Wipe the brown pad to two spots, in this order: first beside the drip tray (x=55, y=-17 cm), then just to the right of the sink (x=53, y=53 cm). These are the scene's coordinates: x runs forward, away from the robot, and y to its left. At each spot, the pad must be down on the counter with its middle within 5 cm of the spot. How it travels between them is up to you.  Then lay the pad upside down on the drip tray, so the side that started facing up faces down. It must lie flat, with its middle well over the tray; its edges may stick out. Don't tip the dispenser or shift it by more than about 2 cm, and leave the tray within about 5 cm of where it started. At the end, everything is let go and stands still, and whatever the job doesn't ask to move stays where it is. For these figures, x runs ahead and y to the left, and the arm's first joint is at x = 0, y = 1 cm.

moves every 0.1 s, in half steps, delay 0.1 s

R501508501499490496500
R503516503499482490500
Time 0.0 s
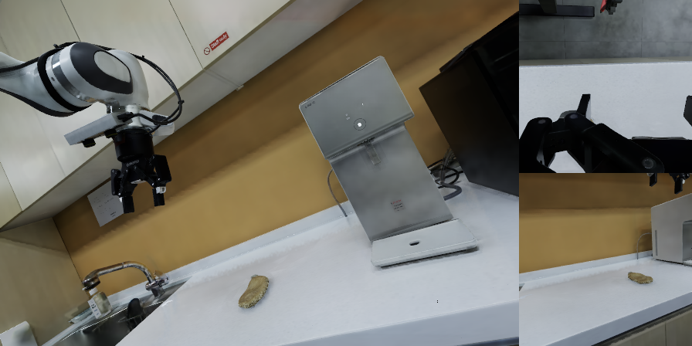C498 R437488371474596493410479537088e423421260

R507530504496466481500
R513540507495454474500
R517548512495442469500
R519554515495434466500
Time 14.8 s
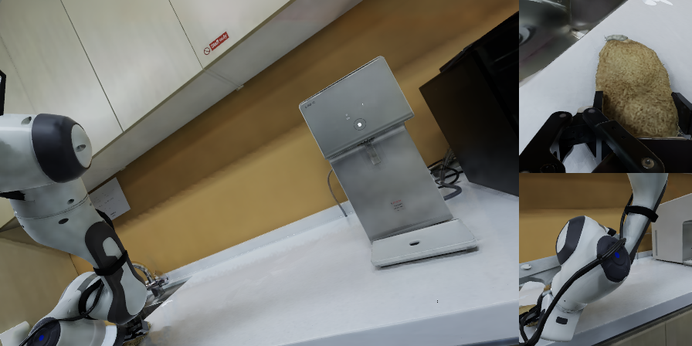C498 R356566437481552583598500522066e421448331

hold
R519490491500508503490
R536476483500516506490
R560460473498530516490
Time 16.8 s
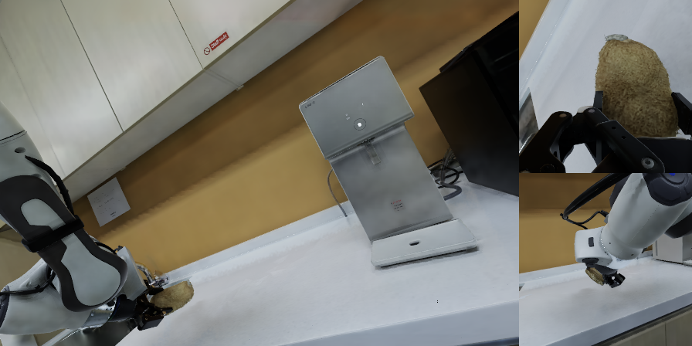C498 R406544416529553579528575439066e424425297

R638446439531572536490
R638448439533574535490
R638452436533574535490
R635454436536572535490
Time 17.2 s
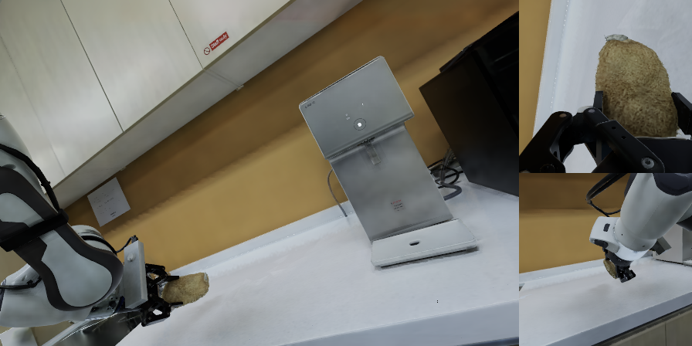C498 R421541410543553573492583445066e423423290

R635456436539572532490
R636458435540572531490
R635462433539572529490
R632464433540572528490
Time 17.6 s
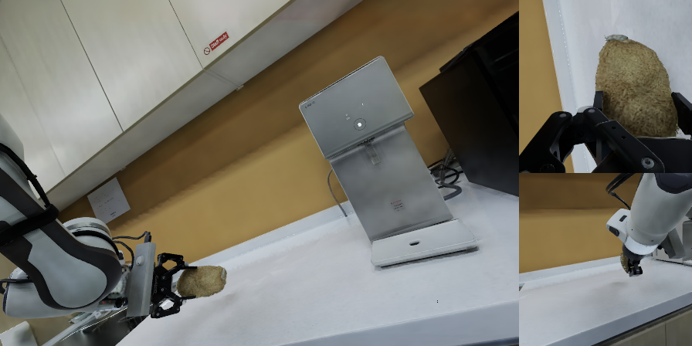C498 R436540404555552565460585466066e422422285

R631466432542572527490
R629468430545572524490
R628470429545572524490
R628472429546572523490
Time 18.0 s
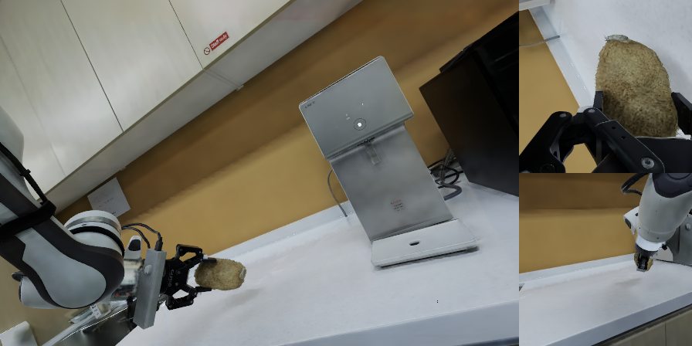C498 R451539398566551555440580497066e423421283

R627472427546572520490
R627474427548572518490
R624476427548572516490
R622478426549570514490
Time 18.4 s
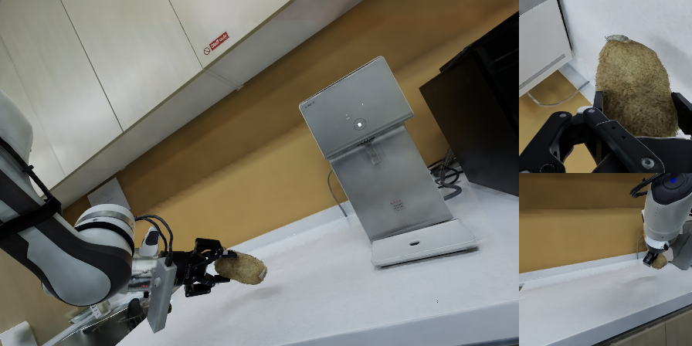C498 R467538392575550543435568534066e424421283

R620480426549570514490
R620484426549570511490
R620488426548572510490
R618492427549572509490
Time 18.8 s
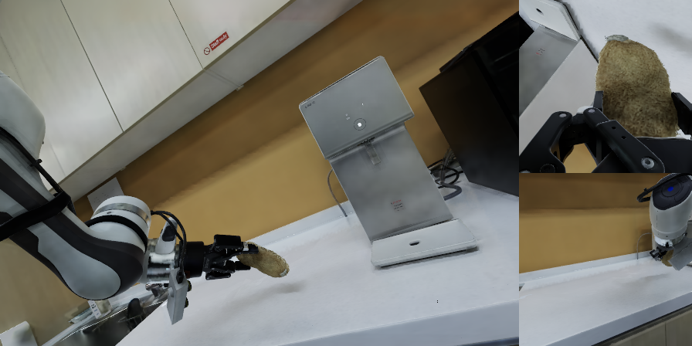C498 R482537385582548530446550567066e426421283

R615494433549570509490
R615494435549570506490
R616494437549570503490
R609494441547568500490
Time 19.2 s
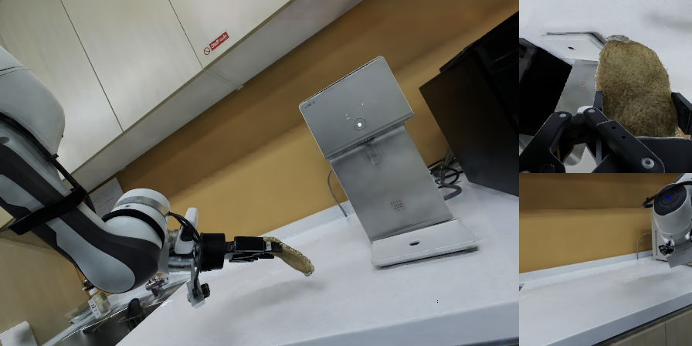C498 R497538378587548516468528591066e430422286

R602496442544564500490
R586496449537556498490
R575494451533550497490
R559492458523540495490
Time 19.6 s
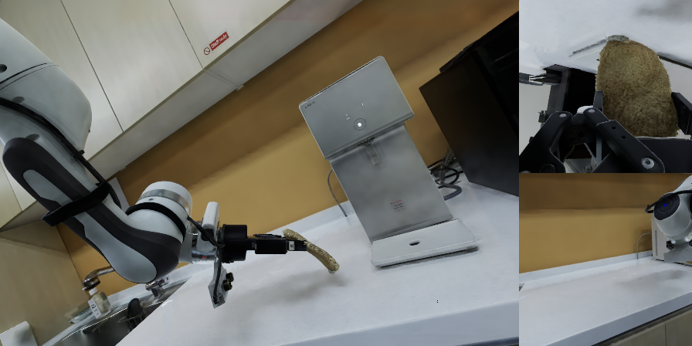C498 R509539373588547504491508599066e434423289

R546490462517532495490
R532488467510524496490
R522486468504518496490
R518484469502516496490
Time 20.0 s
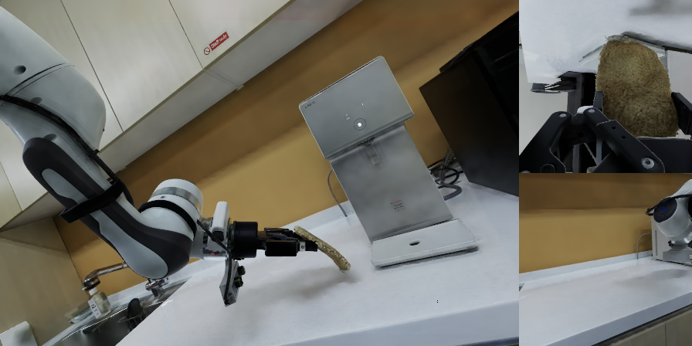C498 R513540372588547500499501600066e436424291

R515484469502514496490
R516484471502514496490
R516484471500514494490
R512486475500510497490
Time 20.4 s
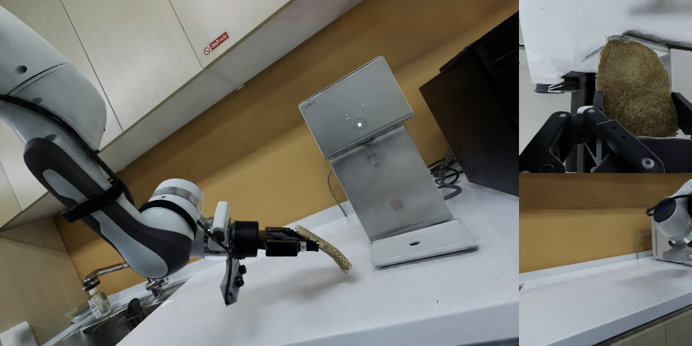C498 R514539370589546497503500600066e436424291

R508490485500506497490
R505492490
R500492494
R499494496
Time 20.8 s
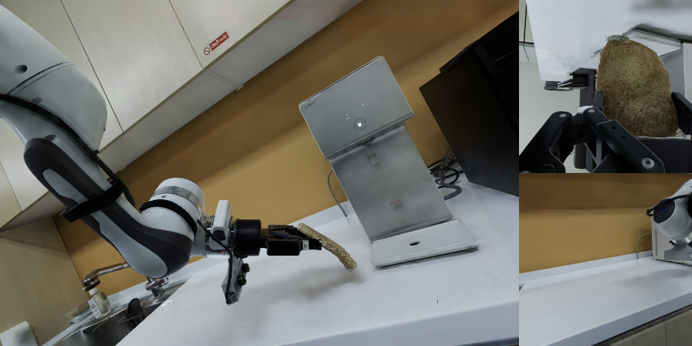C498 R515539369589545495506500600066e436424291

R497494497
R497496497
R497498497
R497500497
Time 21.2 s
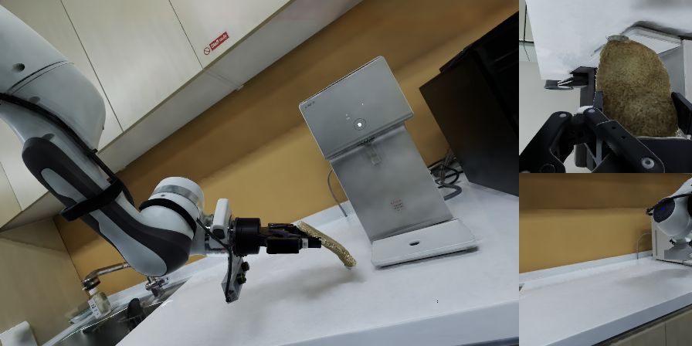C498 R515538369589545495506500600066e436423291

R497502497
R497502497
hold
hold
hold
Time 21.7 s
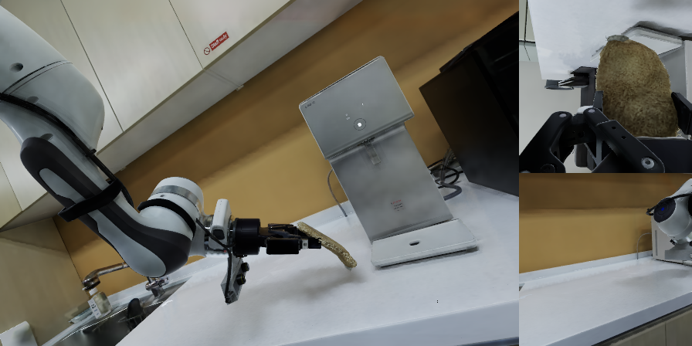C498 R515538368589545495506500600066e436423291

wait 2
R530502502
R558502503
R579504505499500499490
R599506511
R607512517499498499490
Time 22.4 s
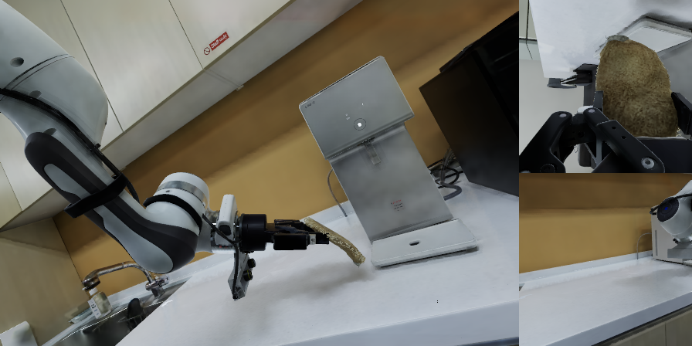C498 R522536366589544493508500600066e437424291

R604518523
R605522524497496497490
R607524526497496497490
R600526527497496497490
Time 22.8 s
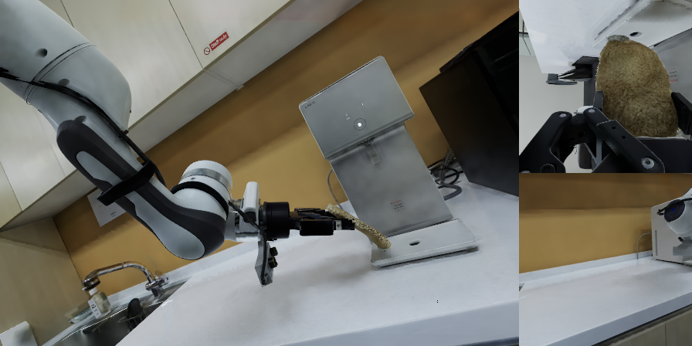C498 R536536366590542493508499600066e442425293

R602528527
R607528526497496497490
R595528525497494497490
R600532524499496496490
